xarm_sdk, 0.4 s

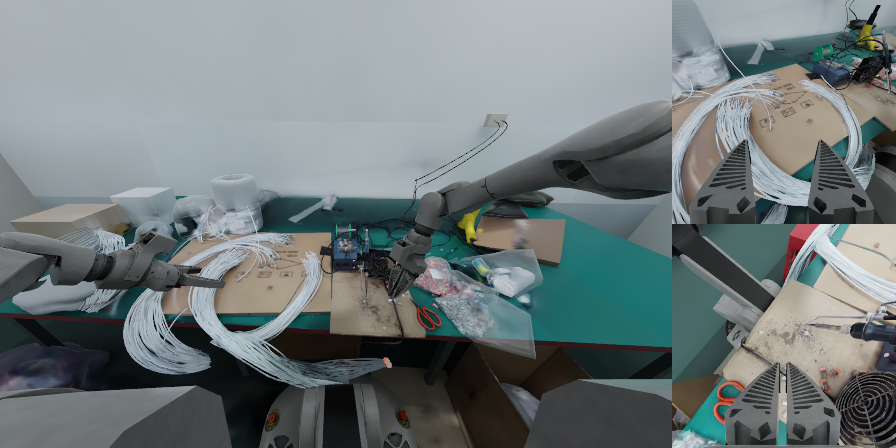R 335 -192 59, -18 29 -94, 87 50 -1, 11. L 333 419 144, 61 -36 -71, -50 -87 0, 119. Base. Camera -129 24 586, 88 -2 -47, -2 -100 1
right.set_servo_cartesian([334.7, -192.3, 58.7, -179.4, -19.8, 119.6])
right.set_gripper_position(75)
left.set_servo_cartesian([332.7, 419.5, 143.8, 179.6, -45.1, -29.7])
left.set_gripper_position(845)
base.move(0.0, 0.0, 0.0)

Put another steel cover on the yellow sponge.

right.set_servo_cartesian([379.0, -228.8, 73.3, -179.6, -18.0, 104.0])
right.set_gripper_position(50)
left.set_servo_cartesian([332.7, 419.4, 143.8, 179.6, -45.1, -29.7])
base.move(-0.1, 0.0, 0.0)
